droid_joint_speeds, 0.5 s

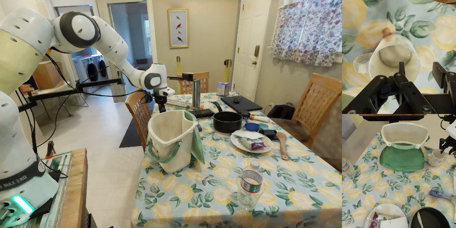R joints 38 47 -10 -92 10 137 36, 597 345 116, -1 0 -100, 17 98 0, 42. Camera 313 -523 577, 33 84 -43, 92 -40 -6

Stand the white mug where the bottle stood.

[-0.01, 0.07, 0.01, 0.03, 0.01, 0.04, 0.00, 0.50]
